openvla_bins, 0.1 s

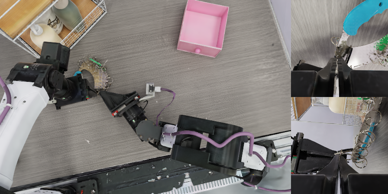R -131 -11 662, -59 -80 10, 5 8 100, 3. L -175 -11 663, 7 16 98, -24 -96 17, 1. Camera 745, 1 -17 -99

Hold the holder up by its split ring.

128 128 128 128 128 128 0 128 128 128 128 128 128 45
